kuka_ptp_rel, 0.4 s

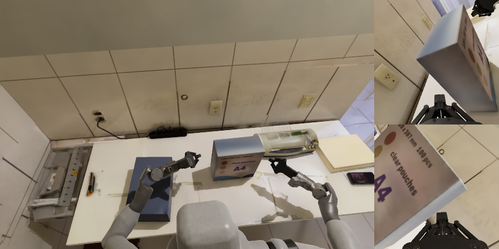R joints -29 68 16 -80 28 -59 25, 430 -403 225, 72 69 10, 36 -49 80, 0. L joints -33 34 33 -108 -16 16 -38, 480 -33 249, 42 -89 -16, -81 -29 -52, 0. Camera -71 56 1129, 66 -4 -75, -9 -100 -3

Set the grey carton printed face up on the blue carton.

R: PTP_REL {A1 15.81, A2 1.47, A3 -11.08, A4 5.60, A5 3.23, A6 0.60, A7 8.33}
L: PTP_REL {A1 -3.17, A2 -2.43, A3 3.18, A4 2.56, A5 3.29, A6 -0.66, A7 -0.18}
